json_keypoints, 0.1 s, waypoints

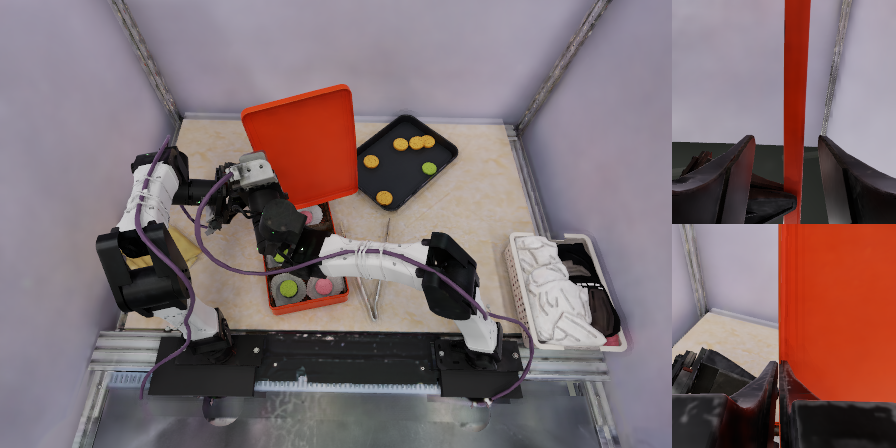R 307 199 337, 95 28 13, 27 -96 10, 2. L 305 209 268, 20 -91 -36, 97 24 -7, 47. Camera -149 42 932, 48 0 -88, 2 -100 1
{"right": {"points": [193.2, 165.6, 321.4, 304.3, 209.8, 336.3, 310.2, 188.7, 338.4]}, "left": {"points": [281.5, 318.0, 311.4, 337.8, 216.6, 266.0, 273.2, 200.5, 270.9]}}

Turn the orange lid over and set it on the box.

{"right": {"points": [193.2, 165.6, 321.6, 304.6, 208.8, 336.6, 310.0, 189.7, 338.5]}, "left": {"points": [290.5, 302.2, 314.8, 349.9, 202.0, 270.2, 284.6, 184.3, 274.7]}}
